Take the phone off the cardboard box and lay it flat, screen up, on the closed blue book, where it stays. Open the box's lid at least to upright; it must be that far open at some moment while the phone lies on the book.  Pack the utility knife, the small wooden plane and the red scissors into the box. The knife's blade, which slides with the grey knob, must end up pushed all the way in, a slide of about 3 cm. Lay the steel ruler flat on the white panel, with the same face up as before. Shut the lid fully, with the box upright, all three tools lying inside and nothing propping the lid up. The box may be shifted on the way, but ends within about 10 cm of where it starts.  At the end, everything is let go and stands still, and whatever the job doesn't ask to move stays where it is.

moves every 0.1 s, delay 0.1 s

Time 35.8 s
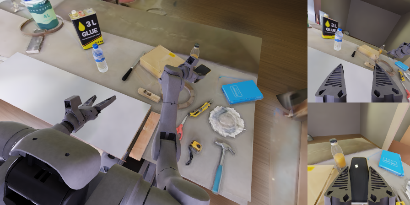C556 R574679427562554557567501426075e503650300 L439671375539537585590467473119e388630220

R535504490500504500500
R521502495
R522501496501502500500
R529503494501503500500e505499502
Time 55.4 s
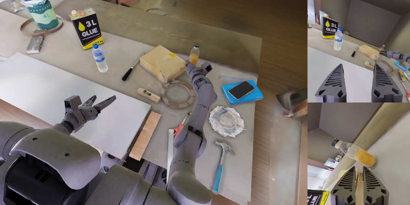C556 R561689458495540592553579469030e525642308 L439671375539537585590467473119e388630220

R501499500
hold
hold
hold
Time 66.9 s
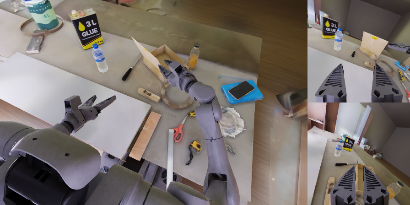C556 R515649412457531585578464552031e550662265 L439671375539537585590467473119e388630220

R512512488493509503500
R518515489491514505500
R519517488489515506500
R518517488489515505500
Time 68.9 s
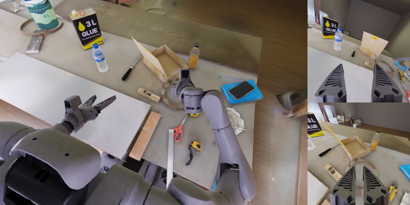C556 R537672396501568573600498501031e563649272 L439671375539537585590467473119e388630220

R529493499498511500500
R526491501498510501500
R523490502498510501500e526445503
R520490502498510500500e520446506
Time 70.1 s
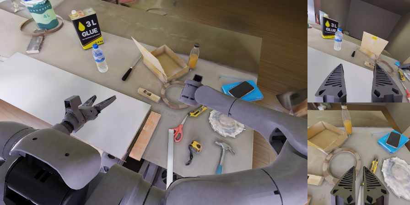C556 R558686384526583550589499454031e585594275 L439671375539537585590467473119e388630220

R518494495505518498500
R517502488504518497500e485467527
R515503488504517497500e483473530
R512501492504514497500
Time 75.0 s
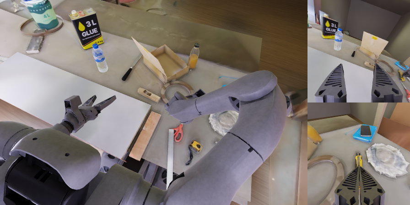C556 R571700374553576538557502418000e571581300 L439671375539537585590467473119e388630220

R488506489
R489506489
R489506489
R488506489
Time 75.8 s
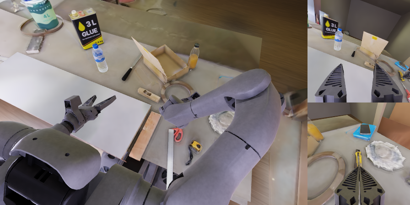C556 R566700370553576539557502418000e569582302 L439671375539537585590467473119e388630220

R494498492497499501540e498492501
R497489494497499501540e500485497
R500500500500500500540
R500500500500500500522
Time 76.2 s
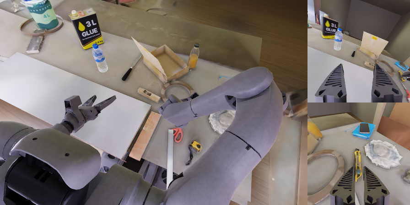C556 R565699369552577537557501418040e569580302 L439671375539537585590467473119e388630220

R500503494498500500511
R499500496
hold
hold
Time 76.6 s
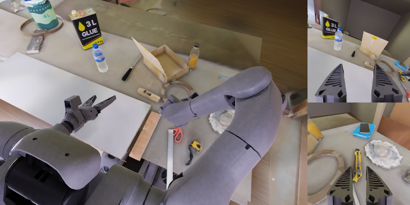C556 R565699368552577537557501418056e569580302 L439671375539537585590467473119e388630220

R506496504501500501500
R511493509502501502500
R510493509
R509495508502501501500
R508496508
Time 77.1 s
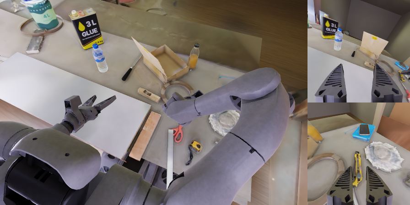C556 R568697371551577538556503417056e571579300 L439671375539537585590467473119e388630220

R509496508501500501500
R507497507
R506500504
R504503503501500501500
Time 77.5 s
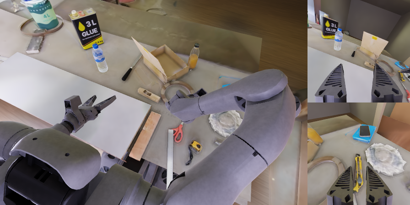C556 R571696373551577539556504417056e572578298 L439671375539537585590467473119e388630220

R503505503
R502506502
R502506502
R501505502
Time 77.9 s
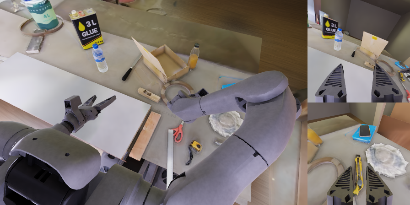C556 R572698374550577539556506417056e573579297 L439671375539537585590467473119e388630220

R500503501
hold
hold
hold
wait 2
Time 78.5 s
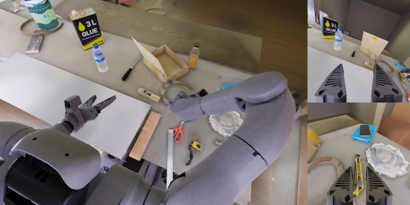C556 R572698375550577539556506417056e573580297 L439671375539537585590467473119e388630220

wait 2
R501505500
R501510501
R500511500
R500509500
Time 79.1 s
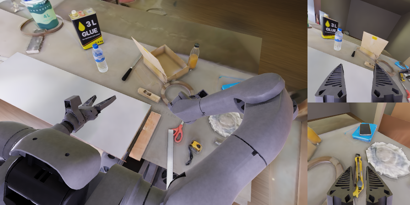C556 R573701375550577539556506417056e573581298 L439671375539537585590467473119e388630220

R500504501501501499495
R500501501501501499495
R500499501500500500494e502503499
R500498501500500500494
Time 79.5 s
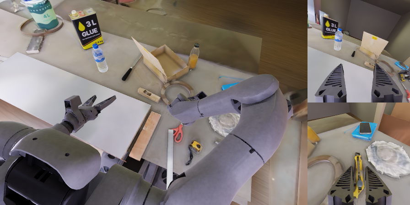C556 R573703375550577539556506417050e572583299 L439671375539537585590467473119e388630220

R500500499500501500494
R500500500500500500494
R500499500500500500494
R500499500500500500494
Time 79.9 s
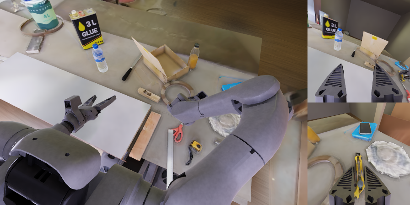C556 R573703375550577539556506417040e573584298 L439671375539537585590467473119e388630220

R500499500500500500494
R500499501500500500494
R499500501500500500494
R500500501500500500495
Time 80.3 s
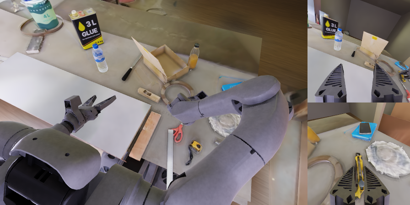C556 R573703375550577539556506417035e573584298 L439671375539537585590467473119e388630220

R500500500500500500495
R500490500500500500507
R500480500
R500474501
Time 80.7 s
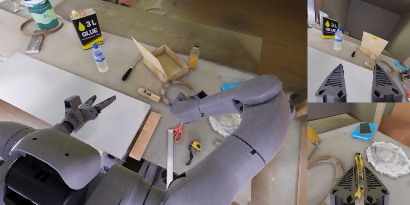C556 R573701375550577539556505417035e573582298 L439671375539537585590467473119e388630220

R501473501
R501483501
R500493501
hold
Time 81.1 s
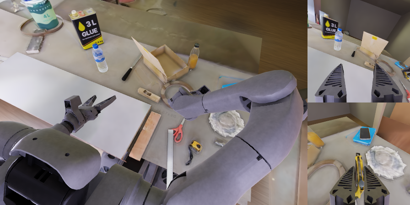C556 R573693375550577539556506417035e574577295 L439671375539537585590467473119e388630220

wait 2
R493495511500494500500
R485490524500488499500
R486488527501487498500
R486488528501487498500
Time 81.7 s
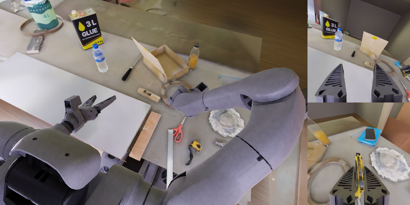C556 R569691380546577544564505423035e573574295 L439671375539537585590467473119e388630220

R485487530501486499500
R486487528501487499500
R487489528501488498500
R485490531501487498500
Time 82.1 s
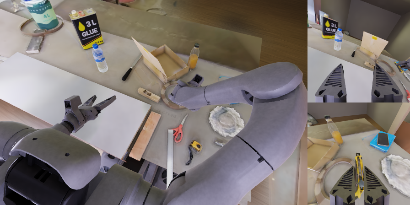C556 R562686392539576553577505437035e572571296 L439671375539537585590467473119e388630220

R484490532501487498500
R485490533501488499500
R486492535501488499500e497504505
R486493535501489499500e497506506
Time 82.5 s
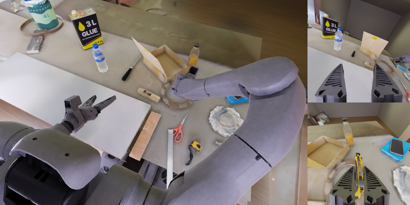C556 R556682405530574560587504451035e570569297 L439671375539537585590467473119e388630220

R492500518500494500500
R493502519500494499500
R489501529500492499500
R487500534500492499500
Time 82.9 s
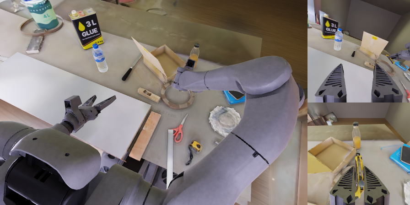C556 R552681415524574563592503461035e568571300 L439671375539537585590467473119e388630220

R488502533500492499500
R488503534500492499500e491517514
R488504533500493499500e491519514
R490507531500493500500
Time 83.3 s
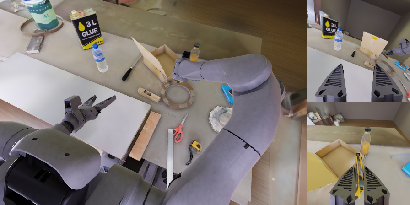C556 R547679430518573566596502472035e564575306 L439671375539537585590467473119e388630220

R488506532500492500500
R488504533500492499500
R488504533500493499500
R487504533499493499500
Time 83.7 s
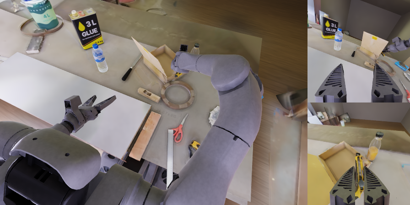C556 R543680444512572568598502482035e558582312 L439671375539537585590467473119e388630220

R487505532499492499500
R487515527500493499500e476537514
R488525521500495500500e475544512
R492524508
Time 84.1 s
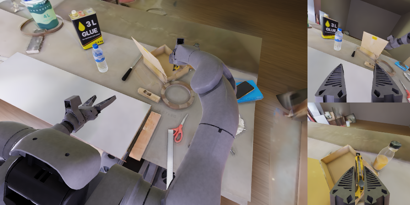C556 R539681457506571570600500491035e549592318 L439671375539537585590467473119e388630220

R493523500
R495522499
R496519500
R498516500
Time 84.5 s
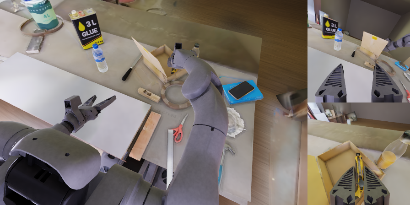C556 R537690458505572569600501492035e544601319 L439671375539537585590467473119e388630220

R498514500
R498513499
R498511500
R498509500
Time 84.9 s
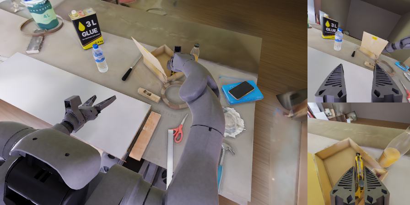C556 R537694458505572569600501492035e543605319 L439671375539537585590467473119e388630220

R498507500
R499506500
R500506501
R499507501
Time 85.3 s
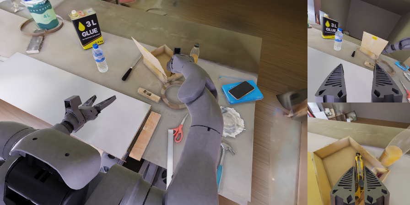C556 R537696458505572569600501492035e542606319 L439671375539537585590467473119e388630220

R499507500
R499506499
R499504499500499499514
R499503499500499499509
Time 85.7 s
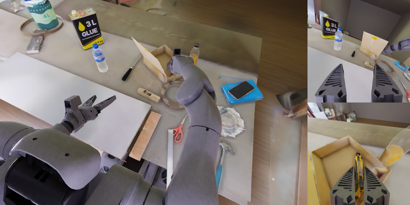C556 R537698458505572569600501492037e541608319 L439671375539537585590467473119e388630220

R499502500
hold
hold
R499502499
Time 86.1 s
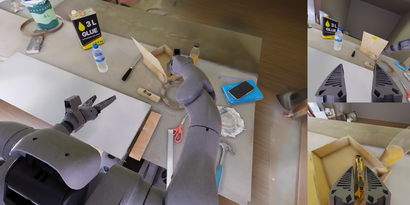C556 R537698458505572569600500493044e541608319 L439671375539537585590467473119e388630220

hold
hold
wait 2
R503487499
R505474499
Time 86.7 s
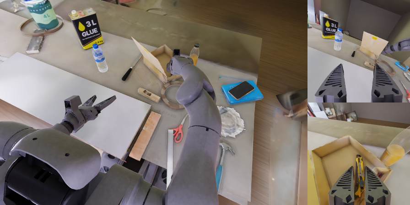C556 R536698457504572569600500493044e543606319 L439671375539537585590467473119e388630220

R513464488
R518466473
R520471469
R521477471e537473475
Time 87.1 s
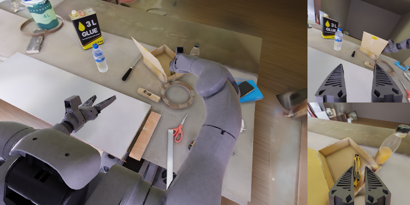C556 R540689449504573568600500494044e554593315 L439671375539537585590467473119e388630220

R518481471e533481474
R513488482
R507489481501498501500
R504490471501494500500
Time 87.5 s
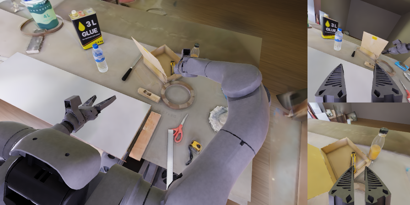C556 R545684439504572569600500494044e566585306 L439671375539537585590467473119e388630220

R503488467501493501500
R494490470501489501500
R486493471501485501500
R489495481501490501500e514499481
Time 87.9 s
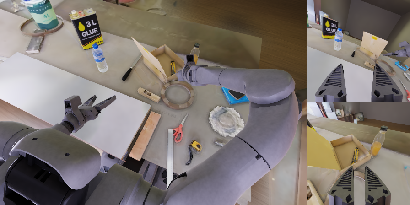C556 R544683425493572569600500509044e574579296 L439671375539537585590467473119e388630220

R487495482501489500500e512503482
R481502474500485500500
R489503481499490501500
R487499485501490501500
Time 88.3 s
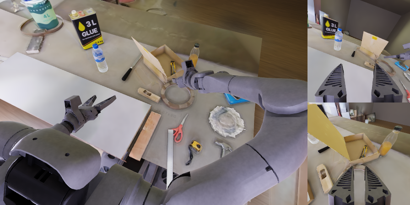C556 R537683417480572567596501528044e579579289 L439671375539537585590467473119e388630220

R479500480501484500500
R472501479501482501508
R471501482501482501508
R469503484501482501505
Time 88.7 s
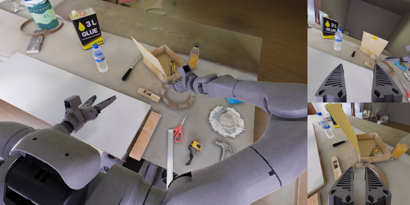C556 R527684408465571561587501549049e580579286 L439671375539537585590467473119e388630220

R469505487501483500500e500511504
R481505492500490500500e500510502
R482507492499490500500
R473507490500485500500
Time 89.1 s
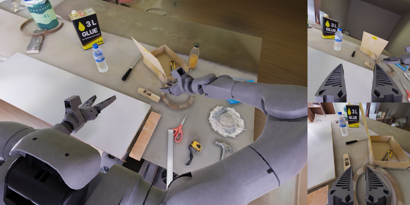C556 R517686403452570553575501566051e580582287 L439671375539537585590467473119e388630220

R477504495501489501500
R480505496501491501500
R478505495500490500500
R478505495500490500500
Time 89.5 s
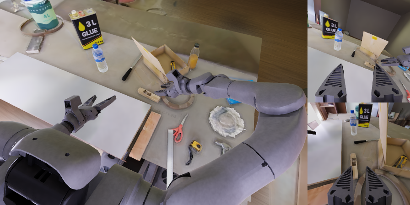C556 R508688400444570544563501578051e578585291 L439671375539537585590467473119e388630220

R484504497501492500500e496509507
R491507499501496500500
R496510500
R498509500
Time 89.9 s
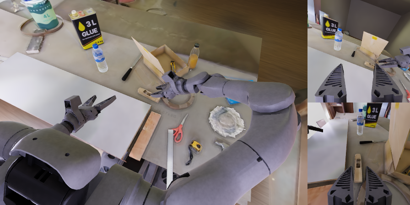C556 R502691398440570539555500583051e577587294 L439671375539537585590467473119e388630220

R498507501
R498506502500499500500
R498505502
R497504501
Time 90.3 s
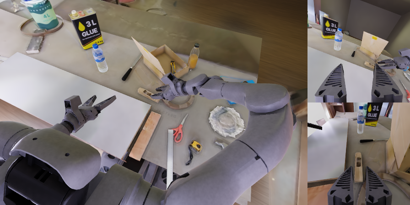C556 R502694398440570539555501584051e576590295 L439671375539537585590467473119e388630220

R497504501
R498504502
R499502502
R499499502
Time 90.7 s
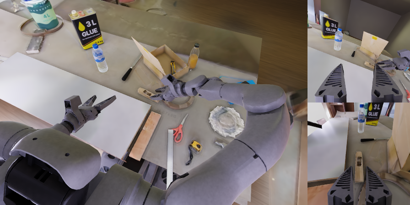C556 R502696398440570538554501584051e576591295 L439671375539537585590467473119e388630220

R499498503
R499499503
R499499502
hold
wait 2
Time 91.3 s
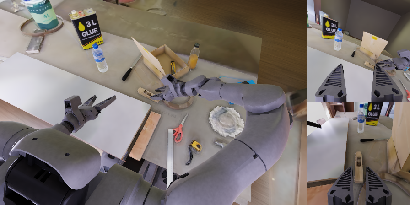C556 R502696398440570539555501584051e576591295 L439671375539537585590467473119e388630220

R498506500500499500500
R497512499500498500500
R498514499
R499511499
R499510499
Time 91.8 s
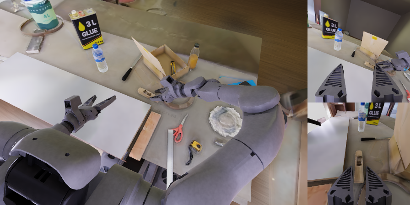C556 R501700398439570538553500585051e575594296 L439671375539537585590467473119e388630220

R500510499
R500506499500500500493
R500502499500500500493
R500501499500500500485
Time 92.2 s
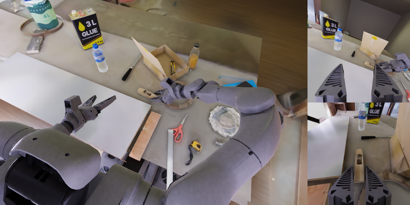C556 R501702398439570538553500585046e574596297 L439671375539537585590467473119e388630220

R500501499500500500485
R501501499500500500485
R501501499500500500485
R501501499500500500493
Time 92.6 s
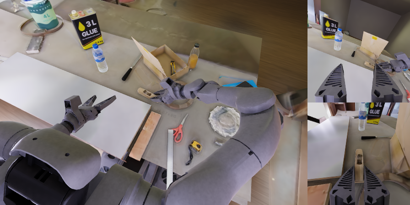C556 R501702398439570538553500585035e574596297 L439671375539537585590467473119e388630220

R501501499500500500493
R501491500500500500493
R500481500
R501473502
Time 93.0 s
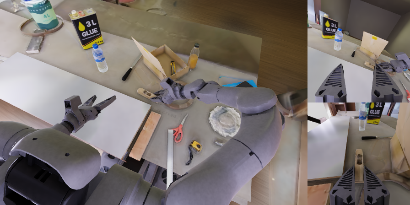C556 R500701398439570538553500585035e575595296 L439671375539537585590467473119e388630220

R502472502
R502482502e504495494
R502492502e503501496
hold
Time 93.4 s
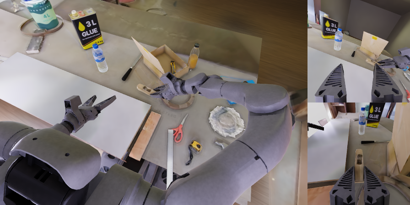C556 R501692398439569538553500585035e576590295 L439671375539537585590467473119e388630220

hold
hold
R513496492499503500490
R525491486499505500490
R533486488500507500490
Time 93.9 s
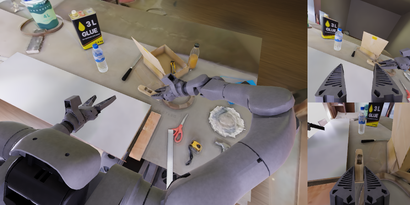C556 R504693395440570538555501584035e578590292 L439671375539537585590467473119e388630220

R521488496501504500490
R521488495501504499490
R527487489501506499490
R534485488501507500490e513498465
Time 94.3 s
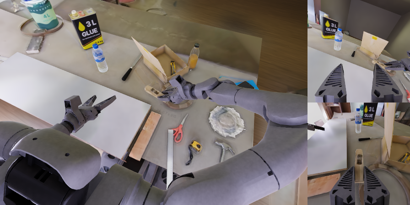C556 R513689390443570542560501580035e582586283 L439671375539537585590467473119e388630220

R521487495501504500490e508503477
R523489498500506500490
R530489496500508500490
R537487496501509500490
